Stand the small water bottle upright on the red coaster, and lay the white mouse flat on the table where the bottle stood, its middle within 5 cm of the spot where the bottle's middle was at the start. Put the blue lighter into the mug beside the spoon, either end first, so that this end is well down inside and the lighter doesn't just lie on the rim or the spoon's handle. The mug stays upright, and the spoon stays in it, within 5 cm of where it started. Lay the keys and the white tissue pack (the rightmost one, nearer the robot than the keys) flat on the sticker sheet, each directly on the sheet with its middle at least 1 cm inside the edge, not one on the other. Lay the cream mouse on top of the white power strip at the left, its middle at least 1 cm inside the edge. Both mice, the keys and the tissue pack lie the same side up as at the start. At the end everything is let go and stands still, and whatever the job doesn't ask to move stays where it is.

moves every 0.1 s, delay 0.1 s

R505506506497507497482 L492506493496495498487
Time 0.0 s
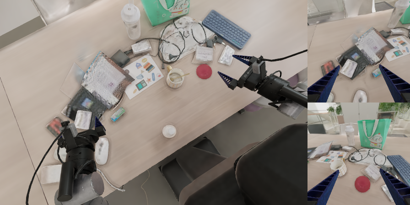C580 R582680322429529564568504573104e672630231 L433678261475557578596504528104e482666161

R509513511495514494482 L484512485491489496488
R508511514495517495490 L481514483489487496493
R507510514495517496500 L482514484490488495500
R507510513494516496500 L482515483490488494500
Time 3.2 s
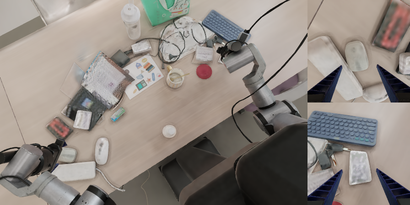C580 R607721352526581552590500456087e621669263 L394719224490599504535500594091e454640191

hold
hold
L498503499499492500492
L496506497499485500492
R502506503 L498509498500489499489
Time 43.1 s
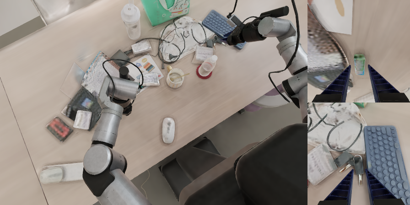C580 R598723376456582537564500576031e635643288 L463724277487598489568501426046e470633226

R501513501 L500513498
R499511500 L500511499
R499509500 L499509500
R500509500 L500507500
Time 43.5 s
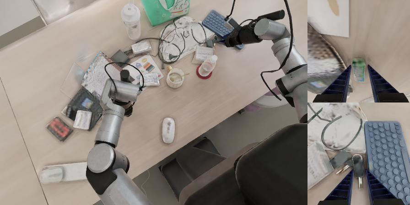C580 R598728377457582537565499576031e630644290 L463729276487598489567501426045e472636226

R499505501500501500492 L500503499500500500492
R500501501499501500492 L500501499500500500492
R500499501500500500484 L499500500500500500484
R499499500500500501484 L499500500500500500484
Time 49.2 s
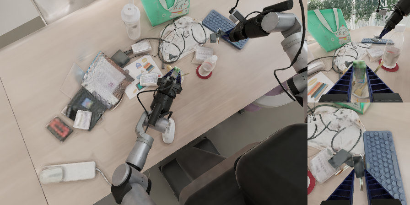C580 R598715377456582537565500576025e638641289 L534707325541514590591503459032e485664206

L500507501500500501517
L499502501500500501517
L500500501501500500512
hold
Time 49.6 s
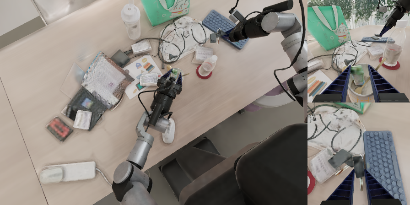C580 R598715377456582537565500576025e638641289 L534709325540514590591504459047e486664207

hold
hold
hold
L498487495
L496475490
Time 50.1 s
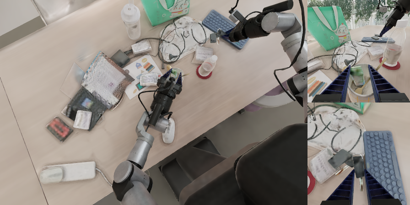C580 R598715377456582537565500576025e638641289 L534709325541514590591504459047e486664206

L494464486
L494459485
L496473491
L498490497
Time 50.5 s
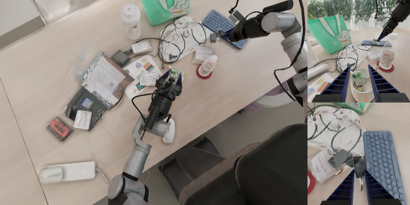C580 R598715377456582537565500576025e638641289 L532696320541514590591504459047e482666197

L499501498
hold
hold
hold
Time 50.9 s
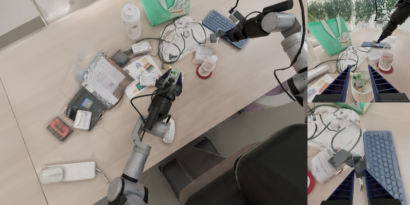C580 R598715377456582537565500576025e638641288 L531695320541514590591504459047e481666195

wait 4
R489492496 L493499497498499501533
R478484493 L486497494497498501533
R470483490 L482495492497497501520
R470486489 L483496491496497501500
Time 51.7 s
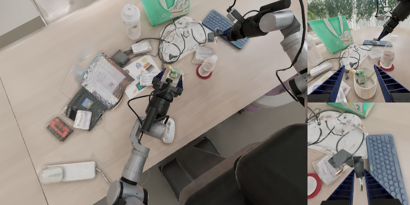C580 R592711375457582538566500575025e639640288 L528694318539517591592504460078e481666192

R469489488 L483495491496498500500
R469491488500500500490 L483495492497498500500
R466494488 L482495492497497501500
R464497487 L483496491496497501500
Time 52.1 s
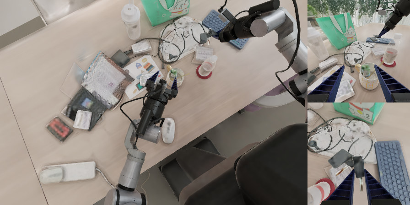C580 R581706371457582538567500575025e639641288 L520693314535523591593503463080e479666187

R464499487 L482495491496498501500
R464500487 L483495491497498501500
R464500486 L483495492497497500500
R464500486 L483496491496497500500
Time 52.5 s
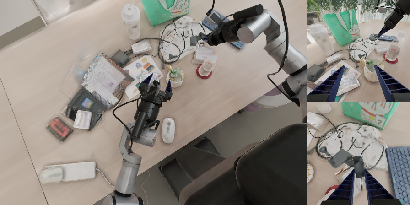C580 R568706367457582538567500575025e634643289 L513691311531528591594503467080e477665183

R464500487 L482496491496498501500
R464500487500500500490 L483495492496498501500
R465500487 L483495492496498500500
R464500486 L483495491497498500500
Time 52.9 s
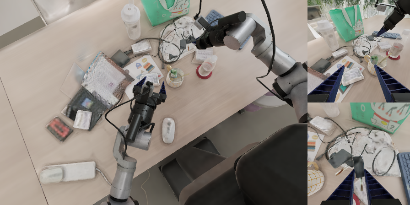C580 R554706362458582538567500574025e627646290 L506689307528534590595502470080e474664179

R464500486 L482496491497497501500
R464499487 L483496491496497501500
R465500487 L483496492496498501500
R466500487 L483496492496498500500
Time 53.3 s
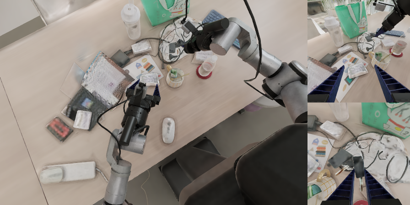C580 R540706357458582538567500574025e619648291 L498688304524539589596502473080e471661177

R466501487 L483495492496498500500
R466500487 L483494492497498501500
R466502487500500500490 L483494492497498501500e496496494
R466503487 L483496491496497500500e496496495
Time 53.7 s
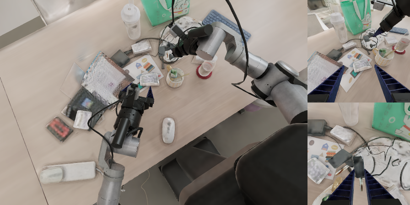C580 R527706353458582539567500574025e609649291 L491686300521544587597501476080e467657174

R466505487 L486497494497498500500
R467507487 L491497496
R468511487 L496498498
R469513488500500500490
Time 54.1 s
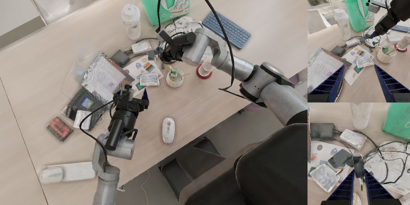C580 R514708348458582539567500574025e598649290 L486685298519547586598501478080e465655173

R471516489
R472519489
R477525490
R481528492
